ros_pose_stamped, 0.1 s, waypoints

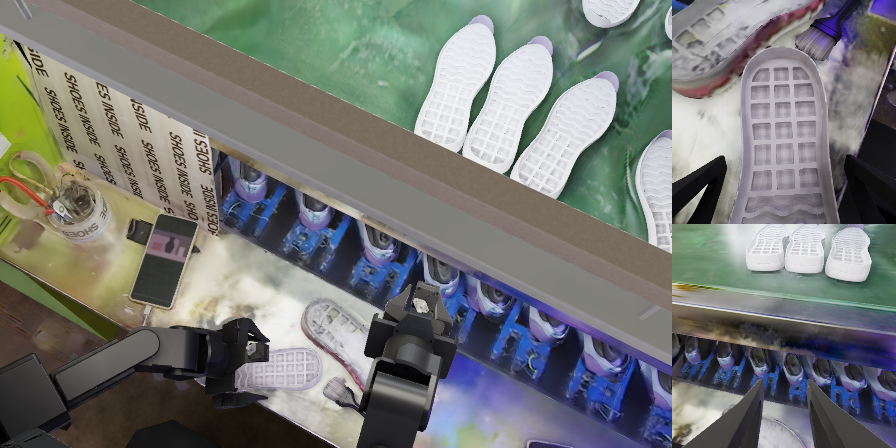R 451 -160 358, 86 17 -47, 20 -98 0, 34. L 320 34 19, 32 -59 -75, -88 -48 0, 92. Camera 167 -190 1264, 33 18 -93, 47 -88 0
right_pose: {position: {x: 0.4509, y: -0.1603, z: 0.3577}, orientation: {x: -0.854, y: -0.087, z: -0.510, w: 0.049}}
right_gripper: {position: 0.0340}
left_pose: {position: {x: 0.3201, y: 0.0342, z: 0.0194}, orientation: {x: 0.803, y: -0.479, z: 0.306, w: 0.182}}
left_gripper: {position: 0.0921}

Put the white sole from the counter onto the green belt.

right_pose: {position: {x: 0.4511, y: -0.1604, z: 0.3574}, orientation: {x: -0.853, y: -0.089, z: -0.512, w: 0.049}}
right_gripper: {position: 0.0352}
left_pose: {position: {x: 0.3200, y: 0.0339, z: 0.0193}, orientation: {x: 0.802, y: -0.479, z: 0.307, w: 0.181}}
left_gripper: {position: 0.0515}
